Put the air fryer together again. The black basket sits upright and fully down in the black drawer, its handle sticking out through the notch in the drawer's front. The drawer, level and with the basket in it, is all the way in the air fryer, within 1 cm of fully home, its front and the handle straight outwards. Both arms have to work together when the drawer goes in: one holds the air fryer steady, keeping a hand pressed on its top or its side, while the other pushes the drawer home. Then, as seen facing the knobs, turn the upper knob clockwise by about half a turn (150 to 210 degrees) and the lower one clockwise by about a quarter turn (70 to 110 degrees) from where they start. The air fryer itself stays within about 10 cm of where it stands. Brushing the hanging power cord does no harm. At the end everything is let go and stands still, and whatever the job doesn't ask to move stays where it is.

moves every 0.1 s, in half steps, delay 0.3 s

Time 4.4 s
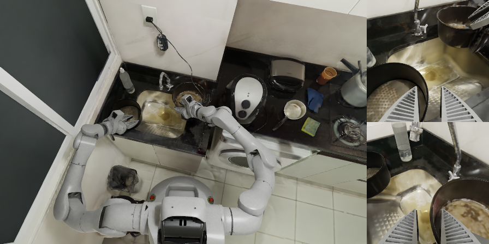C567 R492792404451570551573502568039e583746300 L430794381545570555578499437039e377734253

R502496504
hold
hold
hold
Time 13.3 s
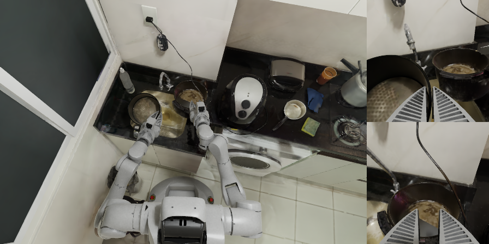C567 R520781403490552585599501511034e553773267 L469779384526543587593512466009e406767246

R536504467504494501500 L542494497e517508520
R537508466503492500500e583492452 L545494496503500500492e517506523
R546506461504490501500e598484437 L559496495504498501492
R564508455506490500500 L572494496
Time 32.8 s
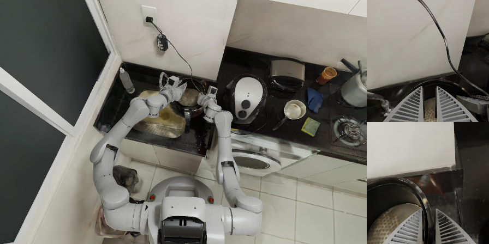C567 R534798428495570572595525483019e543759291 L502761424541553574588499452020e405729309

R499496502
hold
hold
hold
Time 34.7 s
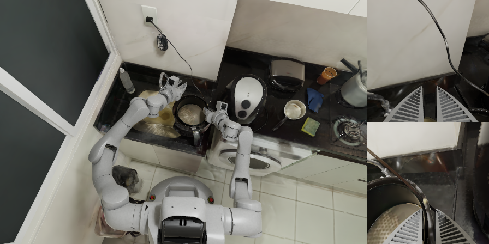C567 R537793397473569567594533504019e560770276 L502761424541553574588499452020e405728310

R527514434496486499490 L559454487503508497500
R530516434496494499490e569496443 L561454484501508498500
R534514435497502497490e568496429 L560454485503508500500
R543516437497506497490 L559454487504508498500
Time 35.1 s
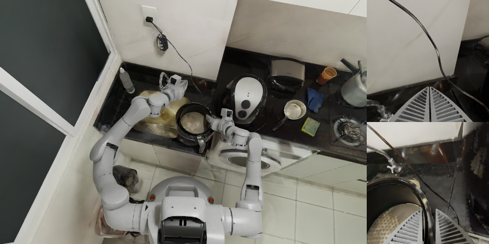C567 R541793385467569564593535511019e574771267 L508756423544552574586499450000e406727311

R545516441496510499490 L559456487503508497500
R544518443497512500490e542490420 L559456487501508498500e525470524
R545518444497514500490e548484412 L561456486503508500500e526466525
R552520445495514496490 L562452492504508498500
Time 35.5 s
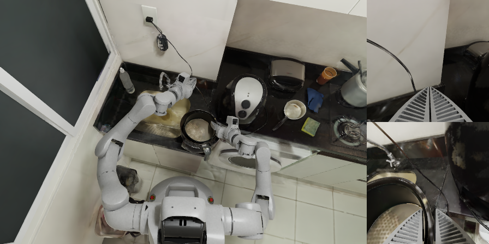C567 R547793374468570564593534510019e584770256 L519746421549549572584498445000e412724316

R552520447497514497490 L566458490504508498500
R548518449497514500490e527478418 L568464487503508497500
R548520449496516499490e536470415 L568472487503508497500
R551520446495516496490 L570478489501508498500
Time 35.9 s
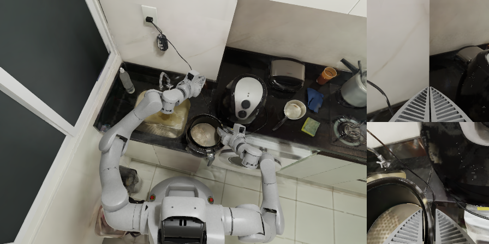C567 R557794365474570567594535501019e590768241 L531738418553548570580499440000e417719320

R551518446496516499490 L574480487501510498500
R552518447497516500490e498480422 L576484488501510498500
R550518448497516500490e499474421 L576492488501510498500
R547520445496516499490 L576496488500510500500
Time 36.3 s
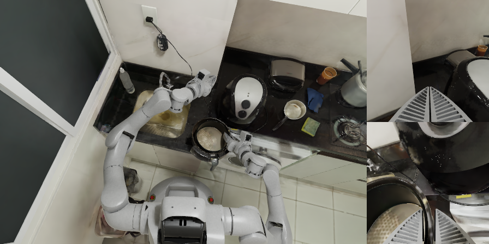C567 R566794356481570569593535491019e593765227 L545734415558546568577499436000e425716324

R547518445496518499490 L576500488500508500500
R548516446497520500490 L576502488501508498500
R551516446498520499490e474476428 L577506487501510498500
R546516452497520500490e475474434 L576506488500508500500
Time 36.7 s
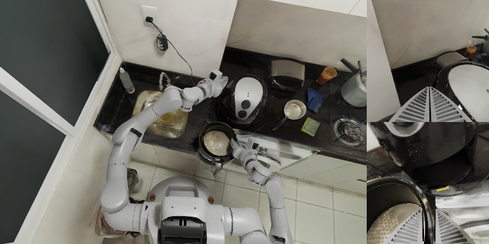C567 R576796347489570571592535480019e591761213 L560733413562546564572499431000e434713326

R538516456497520500490 L572504490500508500500
R535514464498520499490 L563504491500508500500
R530512471498516499490 L548502493
R525512474497520500490e477492475 L524500497
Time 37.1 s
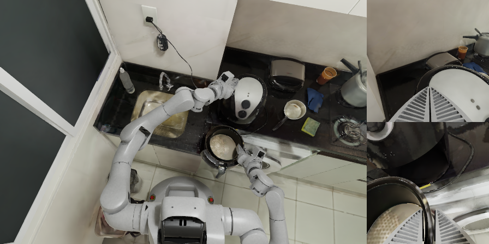C567 R585797339498570572588535468019e586758202 L575735410566546560568499427000e443709327

R525512474497524500490e474494478 L508500499
R524510478497522500490 L500500503
R517510483497516500490
R514508486498514499490
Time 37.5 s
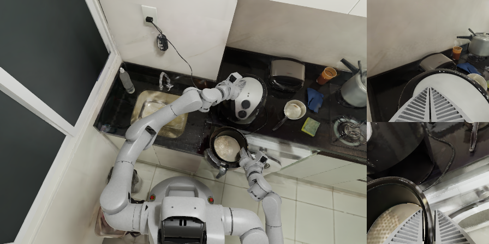C567 R590798335508570571583535456019e579757196 L582735409567546558566499425000e449707327

R513506488498514499490
R512506489498514499490
R512504492498512499490
R512504492498512499490e490500497
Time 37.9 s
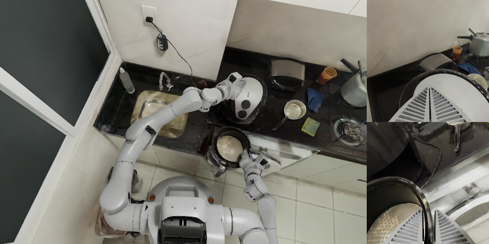C567 R593799332516570569577535447019e574758194 L582735409567546558566499425000e449707327

R512504492500512497490e488500495
R509504492500508497490
R506504492
R504506493
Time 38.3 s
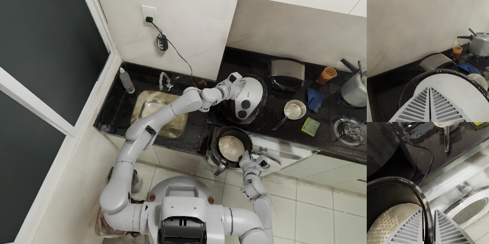C567 R595799331522570567572535440019e571759194 L582735409567546558566499425000e449707327

R502506494
R501504496
R501504496
R501504496
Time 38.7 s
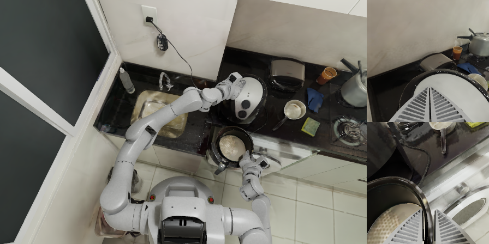C567 R596799330524570567571535438019e570759194 L582735409567546558566499425000e449707327

R501502496
R500502497
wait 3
L501504498
L501508498
L501512498
L501514498
L501514498
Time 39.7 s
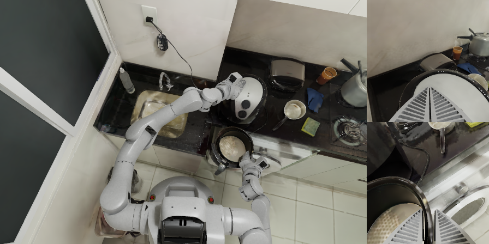C567 R596799329525571567571534438019e570758193 L582735409567545559566499425000e449707327

L501514498
L501514498
L501514498
L501514498
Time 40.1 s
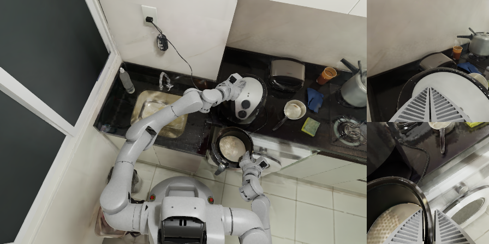C567 R596799329525571566571534438019e570758193 L583737409567545559566499425000e449708327

L500514500500502500500
L500516500
L500500500
L500500500500500500500
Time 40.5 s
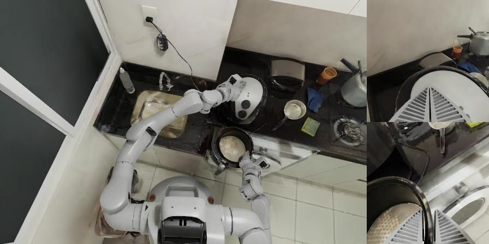C567 R596799329525571567571534438019e570758193 L583738409568545559566499425000e449709327

hold
hold
hold
hold
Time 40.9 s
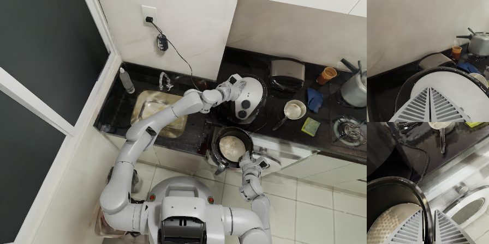C567 R596799329525570567571534438019e571759194 L584738409568544558565499424000e449708327

R503504515497494500490 L498504499
R504506529496488499490 L500504500
R509502539495488496490 L500506500
R510500540497492495490 L500508500
R515498541 L500508500
R513500540497502497490e704368547 L498510499
R514502536e686362566 L498510499
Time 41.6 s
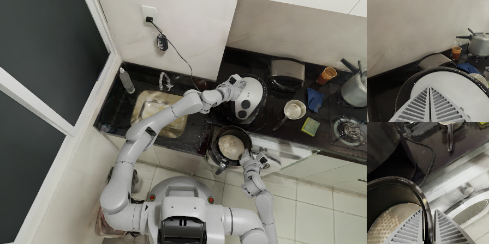C567 R596801335520572567575532442019e581757199 L584738409568544558565499424000e449709327

R512504539495502496490e634394577 L498510499
R512502542 L498510499
R515500541500502497490e539472559 L498510499
R516496543 L498510499
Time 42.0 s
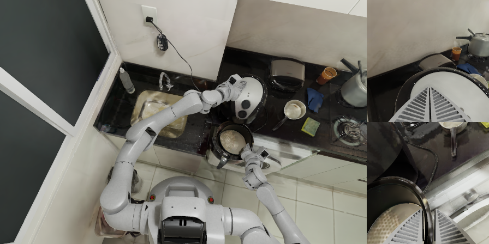C567 R599801342521572566574532441019e608742206 L584738409568544559565499424000e449709327

R518490547 L498510499
R517490548501504498490 L498510499
R517490548e523482556 L498510499
R518486547 L498510499
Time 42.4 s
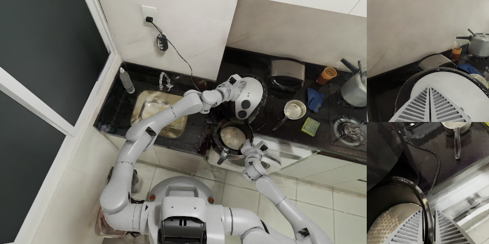C567 R600802348522573565574531440019e618734217 L584738409568544559565499424000e449709327

R515488541504502498490 L498510499
R513488537 L498510499
R511488525 L498510499
R510488522 L498510499
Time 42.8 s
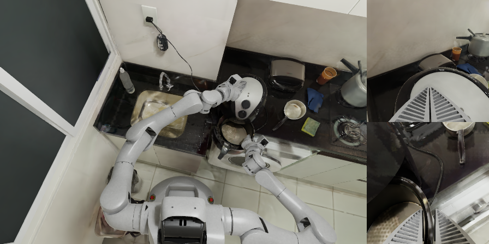C567 R602802356523573564573530439019e621732227 L584738409568544559565499424000e449709327

R507492519500504500490 L498510499
R509490521 L498510499
R512484523e498508512 L498510499
R513488519e496512507 L498510499
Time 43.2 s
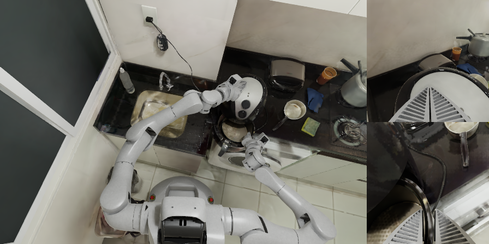C567 R603803359523573564573531439019e622731230 L584738409568544559565499424000e449709327

R511490518 L498510499
R511490518 L498510499
R508492512 L498510499
R505492510 L498510499
